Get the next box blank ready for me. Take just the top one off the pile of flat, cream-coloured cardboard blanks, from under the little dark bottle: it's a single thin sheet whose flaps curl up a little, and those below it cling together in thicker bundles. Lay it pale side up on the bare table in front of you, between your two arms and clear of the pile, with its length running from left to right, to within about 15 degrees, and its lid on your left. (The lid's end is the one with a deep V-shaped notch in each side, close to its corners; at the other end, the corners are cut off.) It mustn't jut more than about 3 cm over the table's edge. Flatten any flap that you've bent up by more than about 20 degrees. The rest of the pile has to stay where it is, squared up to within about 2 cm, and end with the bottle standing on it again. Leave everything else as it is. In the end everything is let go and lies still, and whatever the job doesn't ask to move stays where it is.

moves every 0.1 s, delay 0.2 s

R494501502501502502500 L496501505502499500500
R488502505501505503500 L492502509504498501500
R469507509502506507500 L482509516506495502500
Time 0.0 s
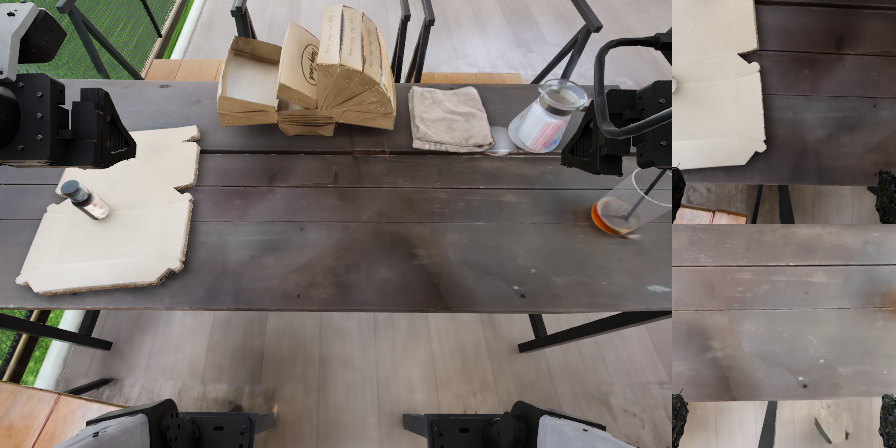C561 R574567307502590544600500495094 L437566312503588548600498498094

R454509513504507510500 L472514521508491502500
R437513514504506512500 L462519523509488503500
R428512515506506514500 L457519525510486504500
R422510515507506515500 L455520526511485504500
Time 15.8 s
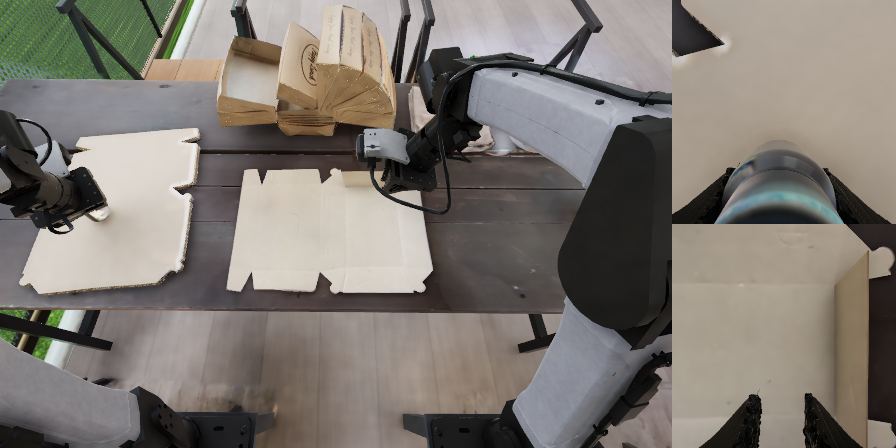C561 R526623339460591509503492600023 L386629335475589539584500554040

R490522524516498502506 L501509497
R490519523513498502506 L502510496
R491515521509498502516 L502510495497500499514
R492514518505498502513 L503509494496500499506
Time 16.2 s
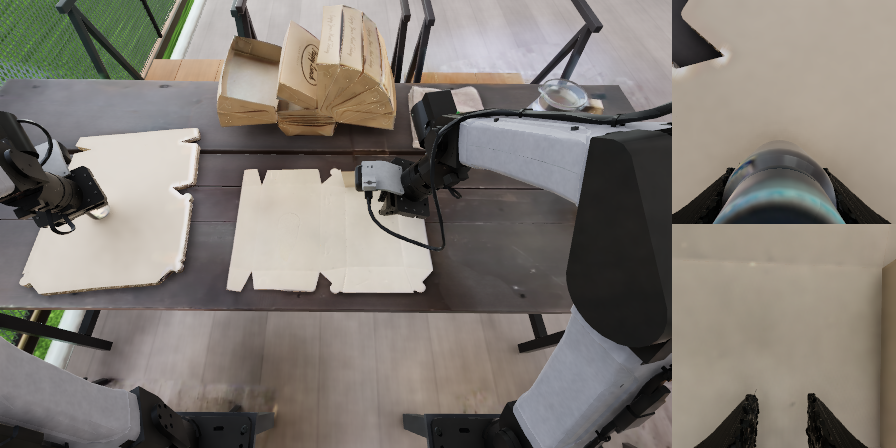C561 R526636337461591516503484599027 L385630337473587542584500554040

R493510517502497502527 L503507493496500498526
R493506518500497502521 L502503494496500499519
R493508515495497502527 L504498490496500498513
R493509509490497502516 L507495487495500498500
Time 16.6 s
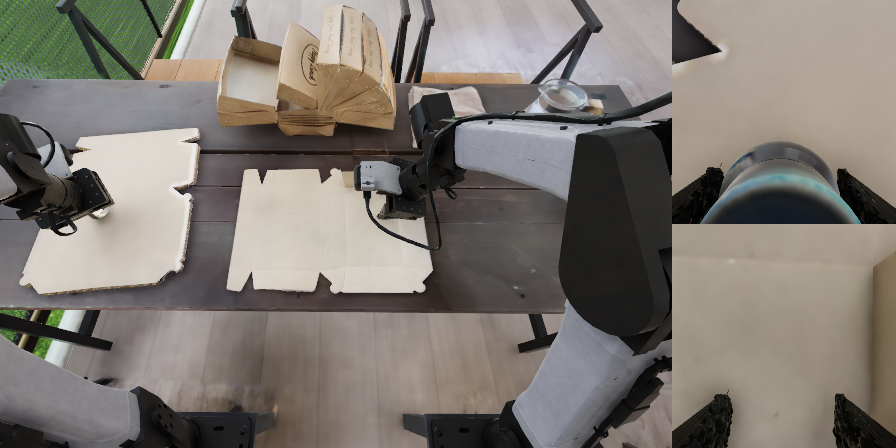C561 R525637339460590517503483598056 L386631336474587541584500554062

R493510506486497502511 L512482479494500497505
R494511503483497503500 L516469473494500497500
R495510506485497503500 L518454470496500498506
R495508507488498504500 L517443471
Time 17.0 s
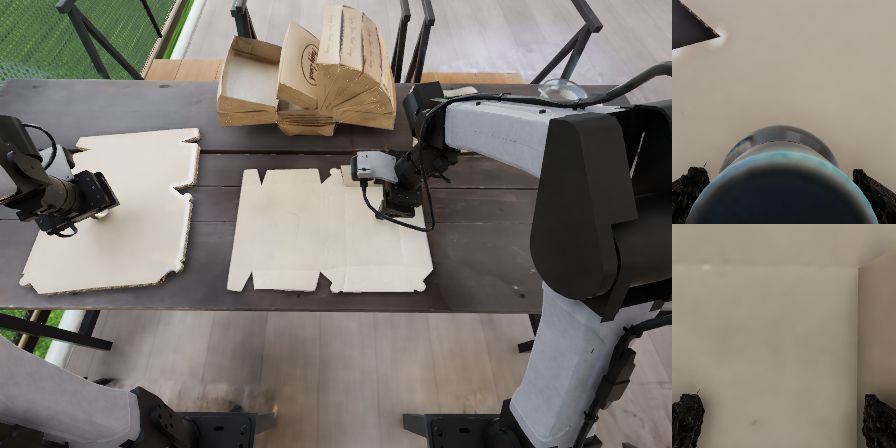C561 R525638342461592509503491600078 L386631335475589539584500554070

R496494507495498504500 L515446475499500500505
R496482506500498503500 L514452478499500500500
R495463505506497503500 L509460485500500501500
R494445507511497503500 L506465490501500501500
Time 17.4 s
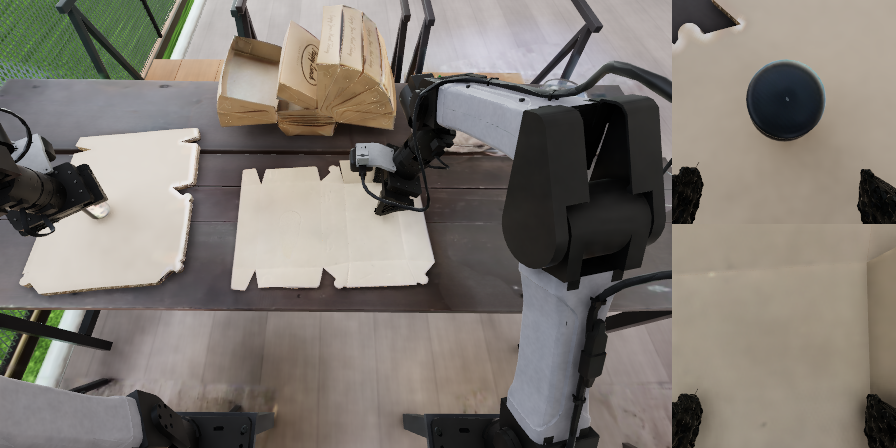C561 R525638343462592496504506600080 L391618328475589538584500554078

R494433507517497504500 L503472493
R493423507522497504500 L502476494
R493435507520497504500 L502479495
R493456503515497503500 L502479496
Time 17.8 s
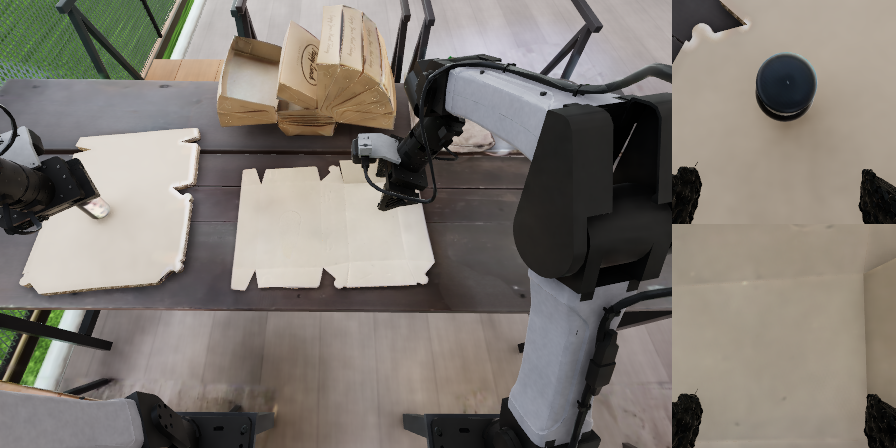C561 R525627342461592499504503600080 L392613326475589538584500554079

R495482502508497501500 L502478497
R495496503505497501500 L502478497
R495496504505497501500 L502481497
R494495506506497501500 L501488497
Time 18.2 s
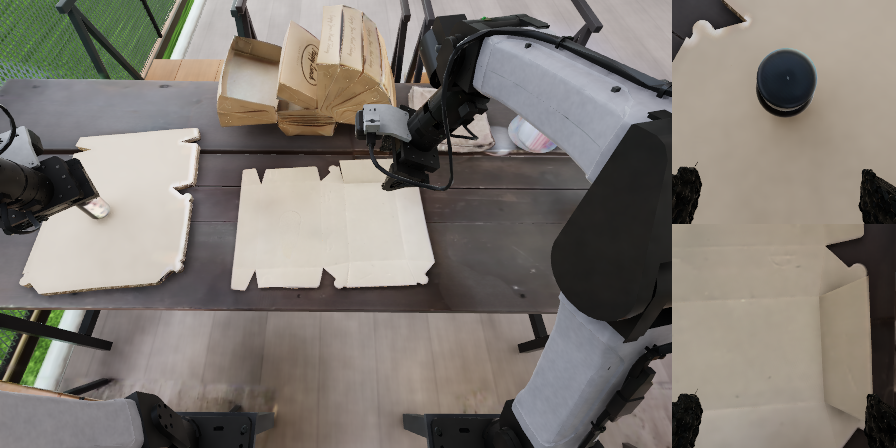C561 R525613342459591509504492600080 L392613326476590537584501554079

R494495506506497501500 L501497497
R494495507506497501500 L501503498
R494494507506497501500 L501504499
R494494507506498501500 L500503501
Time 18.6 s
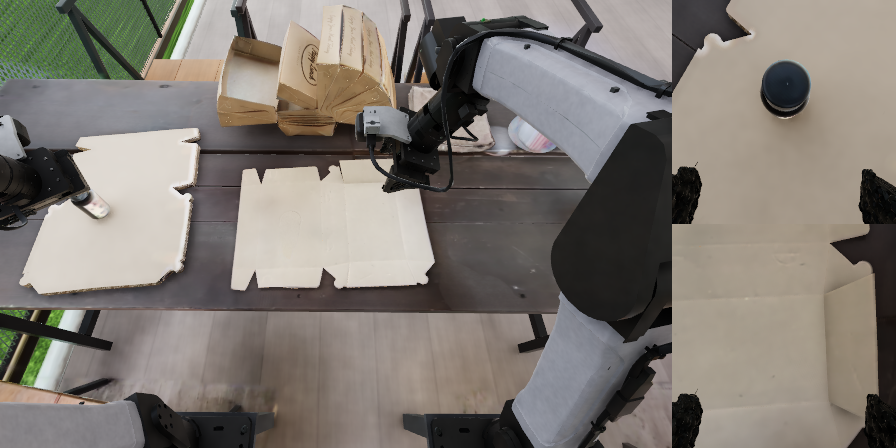C561 R525614342460591508504493600080 L392607325474588540584501554079

R496494507505498501500 L499503501
R498494505504499501500 L499502501
R499495504503499501500 L499502501
R500496503 L499503501
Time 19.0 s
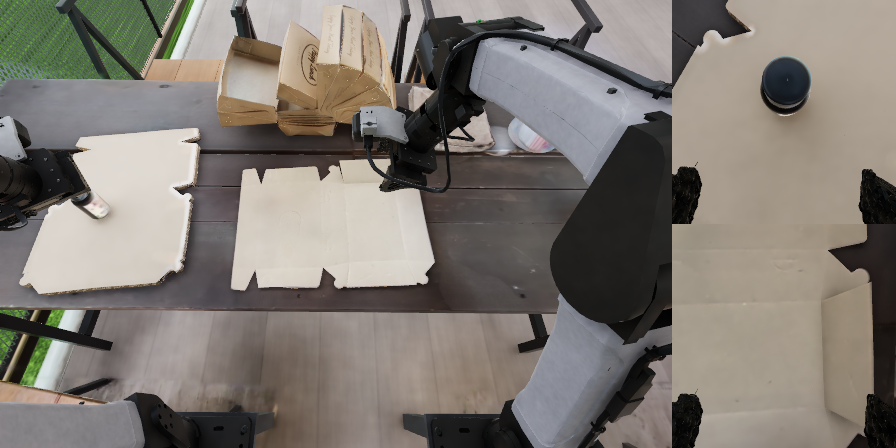C561 R524614342459591509503491600080 L392607325475588539584501554079

R500498502 L499502501
L499502501
L500502501
L499502501
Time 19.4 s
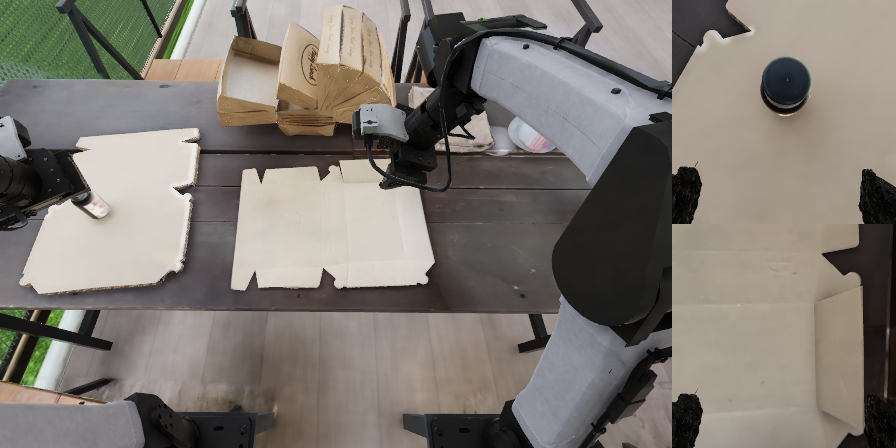C561 R523613343459590511501488599080 L392607325475588539584501554079

L499502501
R498503503498500501500 L499502500
R497506507497499501500 L499502501
R494518514495499501500 L500502501
R492532519493498501500 L500502501
R493552514488498500500 L499502501
R495561508486498500500
R497558503487498500500
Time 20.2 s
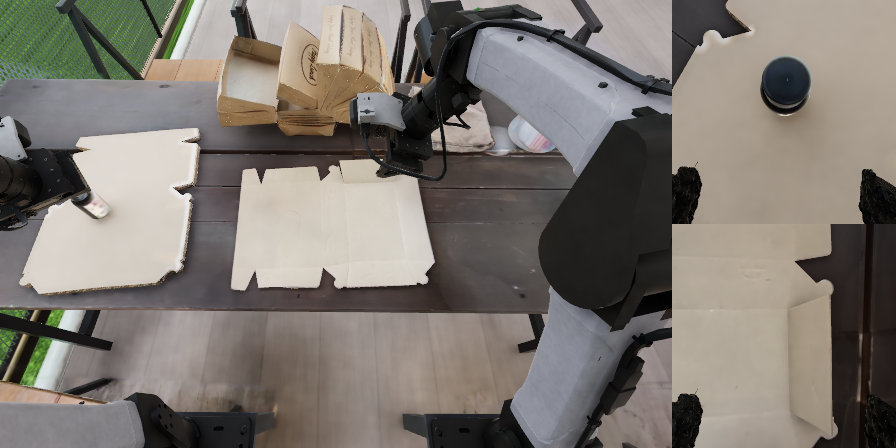C561 R522613349458590514501485599080 L392608325475589539584501554079

R497551503489498501500
R496545504490498501500
R496542504491498501500
R497538502492499502500
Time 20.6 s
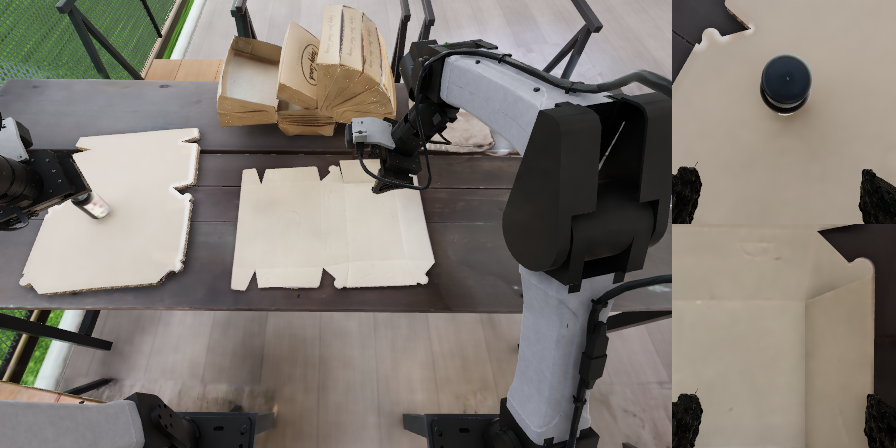C561 R522628350459591503499496600080 L392608325475589539584501554079

R498535498492499501500
R498530498493499501500
R499527499493500501500
R499523499494500501500
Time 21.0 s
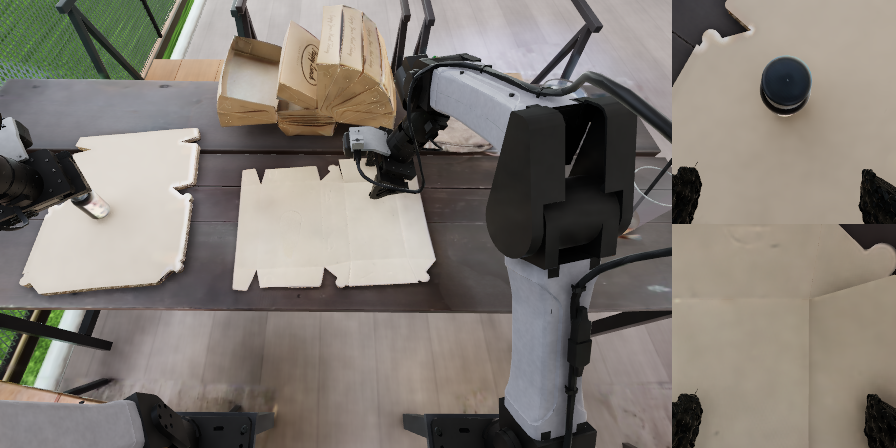C561 R521634351459591500497499600080 L392608325475589539584501554079

R499521498494500501500
R499519497494500501500
R499519497494500501500
R499519496494500501500
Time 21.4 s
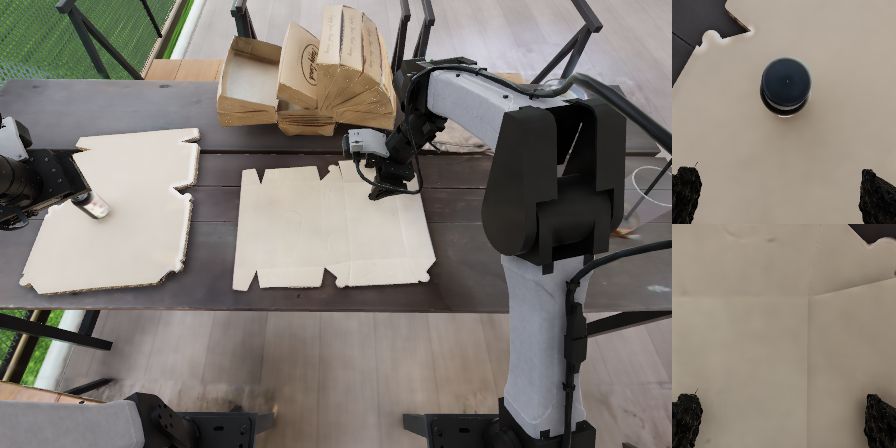C561 R521636352459591499497500600080 L392608325475589539584501554079

R500520495494500501500
R500518494494500501500
R501512495495501501500
R501509495496501500500
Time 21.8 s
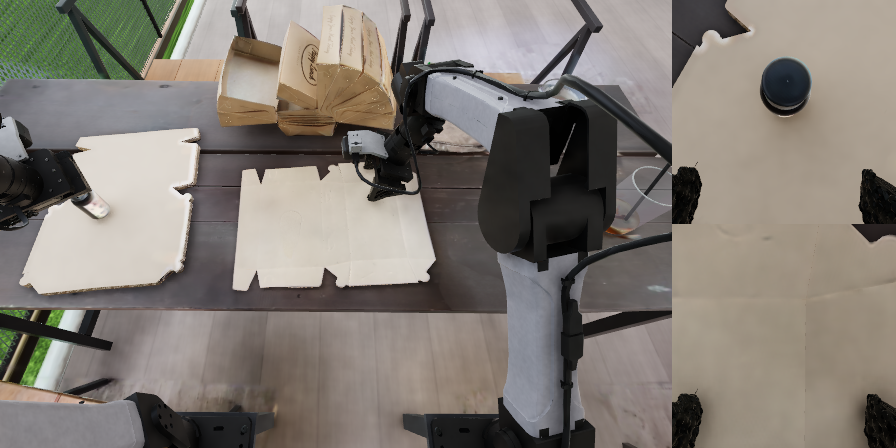C561 R521638352459591497497501600080 L392608325475589539584501554079

R502509495496500499500
R502509495497500498500
R502509495497500498500
R502509495497500498500
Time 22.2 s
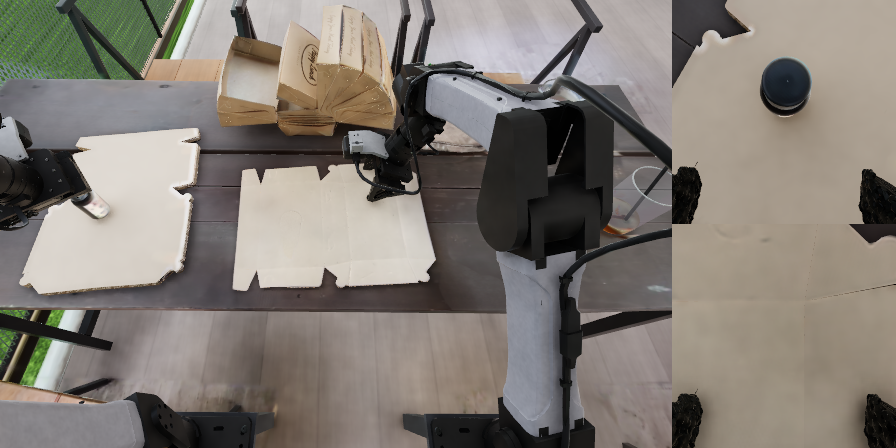C561 R520638352457590497497502600080 L392608325475589539584501554079

R502509495497500498500
R502509495497500498500
R502509495497500498500
R502509495497500498500
R502509495497500498500
R503495494497500498500
R504482492497500497500
R503462493501500498500
R503442494506501498500
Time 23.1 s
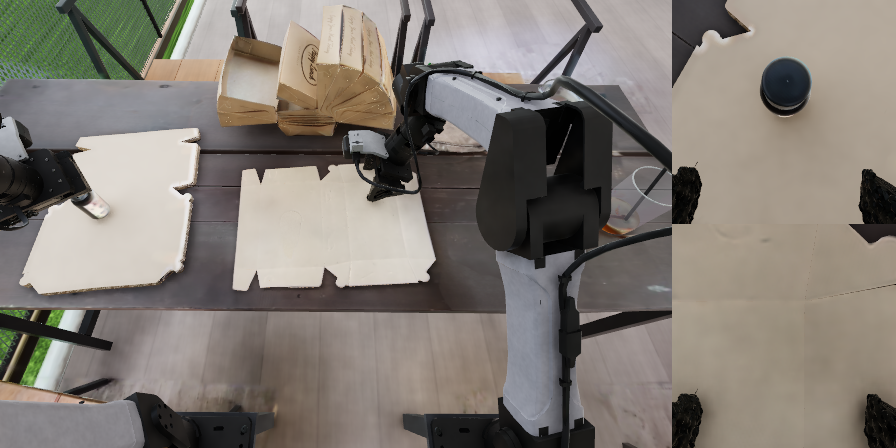C561 R520638352457590496497503600080 L392608325475589539584501554079

R502427497513501499500
R501412497519500500500
R501414497519501500500
R501428494516501500500
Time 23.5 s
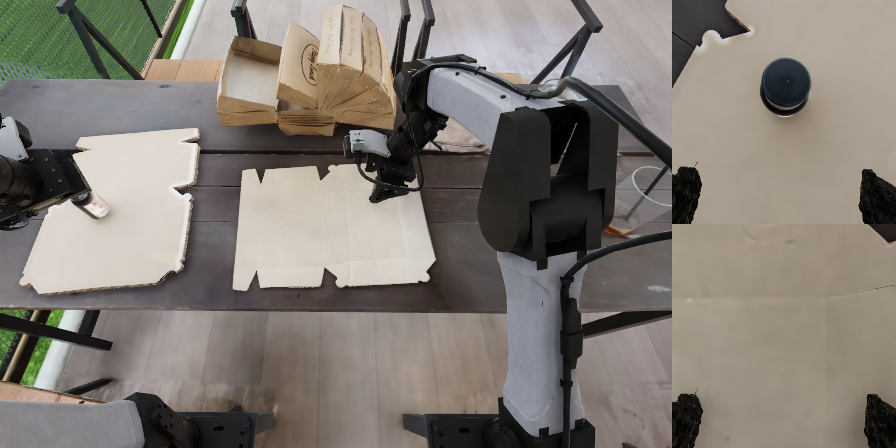C561 R521636350458591492497507600080 L392608325475589539584501554079

R500452495511501500500
R500470494506501499500
R500474497506501499500
R500472498507501499500
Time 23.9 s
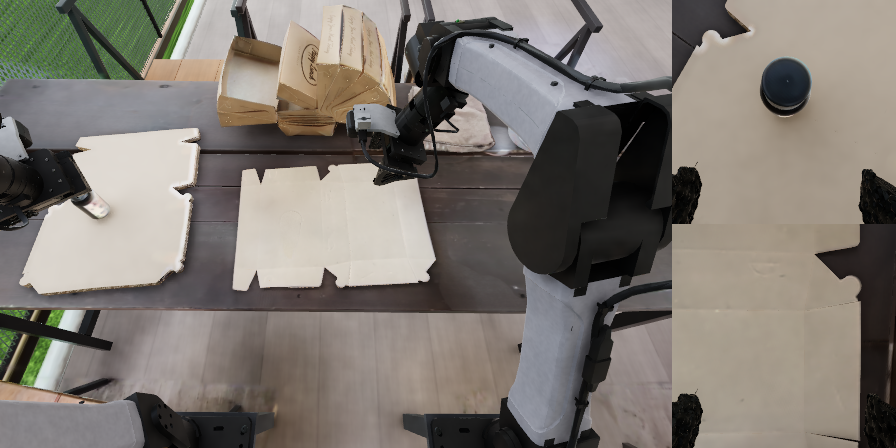C561 R521620349457590503497495600080 L392608325475589539584501554079

R499472498507501499500
R499472499507501499500
R499470500507501500500
R500472501507501501500
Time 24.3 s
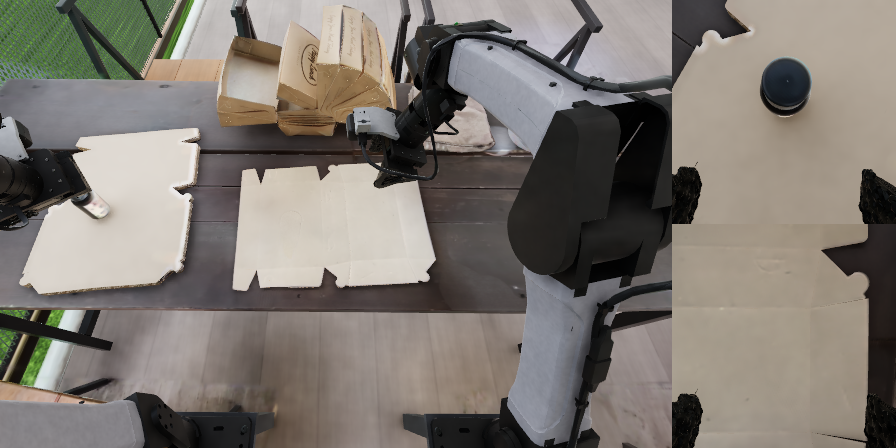C561 R522620348458591503497495600080 L392608325475589539584501554079

R501479501505501501500
R501489501
hold
R501504501
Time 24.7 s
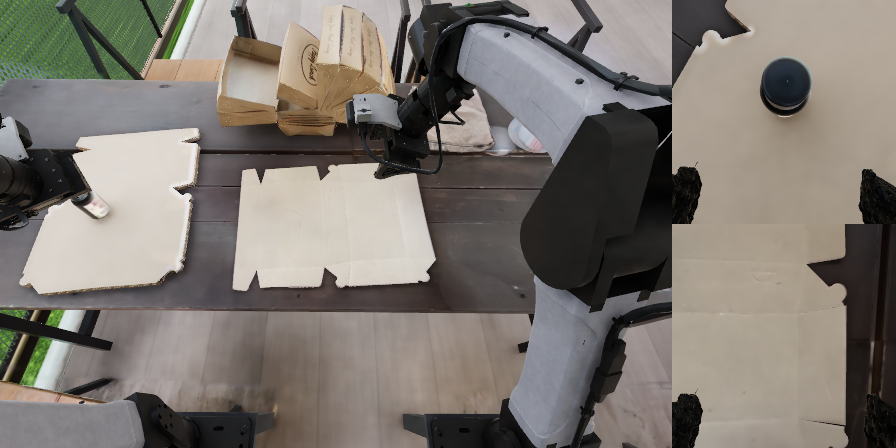C561 R521612348458590509497489599080 L392608325475589539584501554079

R501504501
R500504501
R500503501
R500503501
R500503501
R500503501
R500503501
R500503501
R500503501
R500503501
R499503501
R499503501
R500502501
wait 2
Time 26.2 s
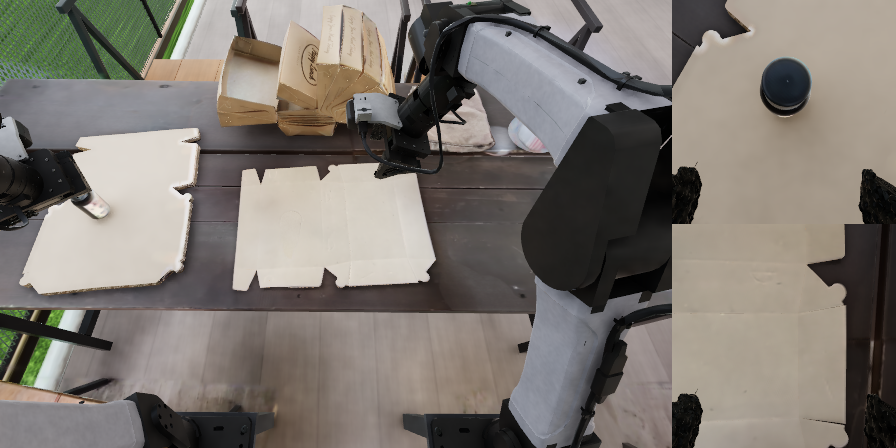C561 R521613348458590508498490599080 L392608325475589539584501554079

hold
hold
hold
